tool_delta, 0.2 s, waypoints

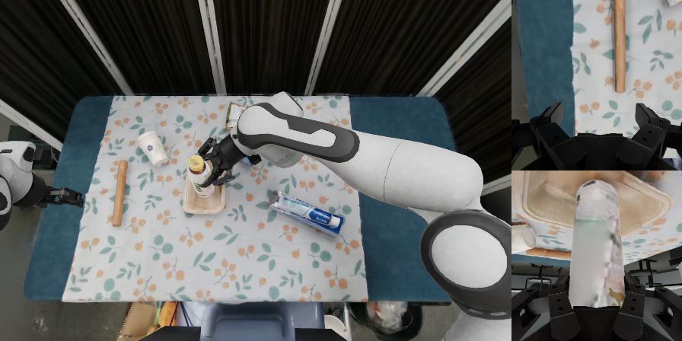R -161 730 267, -76 52 -38, 44 -1 -90, 52. L -492 673 168, 0 100 0, 100 0 1, 85. Camera 864, -1 93 36, 100 1 0

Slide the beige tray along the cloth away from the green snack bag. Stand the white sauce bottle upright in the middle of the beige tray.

R504498501500500499533 L500500500500500501501
